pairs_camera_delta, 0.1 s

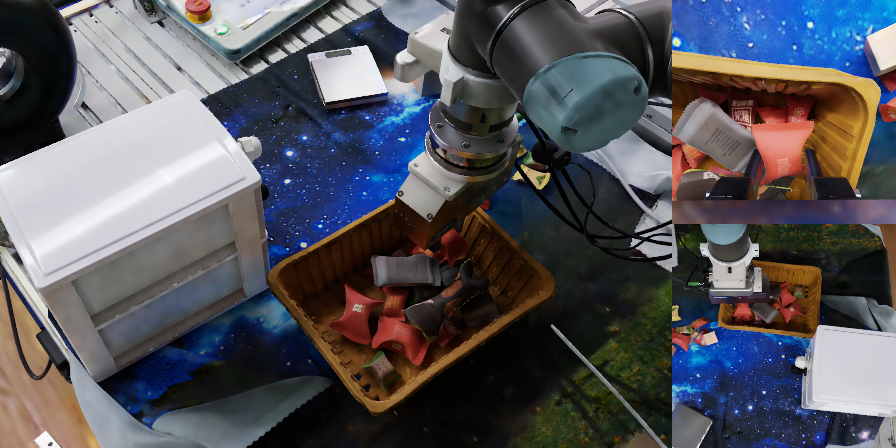R 132 13 835, -1 61 80, 74 -53 41, 35. Camera 724, 1 -61 -79

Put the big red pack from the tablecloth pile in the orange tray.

position x=+1 y=+2 z=+2 rotation rx=-0.1 ry=-0.1 rz=+0.0 grip=+13
